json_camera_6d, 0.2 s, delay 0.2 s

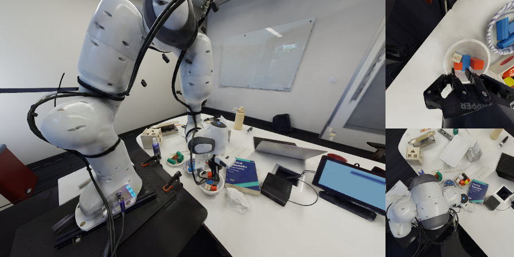R 116 287 631, 1 89 45, 5 -45 89, 38. Camera 631, -2 -89 -45
{"arm": {"position": [0.116, 0.287, 0.631], "rotation": [-0.999, -0.009, 0.051, 0.049, -0.449, 0.892], "gripper": 0.038}}

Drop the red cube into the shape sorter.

{"arm": {"position": [0.116, 0.294, 0.636], "rotation": [-0.999, -0.005, 0.044, 0.042, -0.449, 0.893], "gripper": 0.038}}
